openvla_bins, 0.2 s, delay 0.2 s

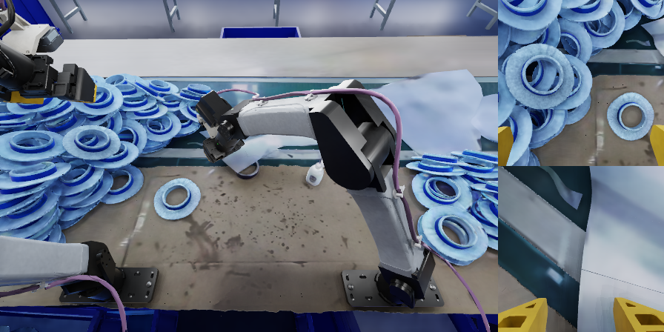R -94 -48 692, -30 20 93, 80 -49 36, 41. L -359 -133 423, 1 15 99, 100 -1 -1, 93. Camera 573, -1 -60 -80

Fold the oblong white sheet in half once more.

128 127 128 129 127 128 110 128 128 128 128 128 128 255
